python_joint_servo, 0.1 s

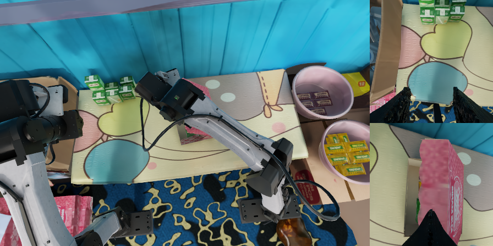R joints 48 116 120 -77 28 31, 351 13 219, 51 -14 -85, 14 -96 24, 0. L joints 14 78 99 -85 6 10, 276 313 305, 45 1 -89, 4 -100 1, 47. Camera 33 24 872, 35 -2 -94, -10 -99 -2
right.servo_j([0.844, 2.021, 2.088, -1.352, 0.497, 0.547])
right.gripper.move(0.000)
left.servo_j([0.253, 1.355, 1.730, -1.475, 0.109, 0.177])
left.gripper.move(0.047)

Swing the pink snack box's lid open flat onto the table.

right.servo_j([0.940, 2.180, 2.151, -1.389, 0.646, 0.729])
left.servo_j([0.257, 1.359, 1.735, -1.476, 0.120, 0.192])
left.gripper.move(0.046)
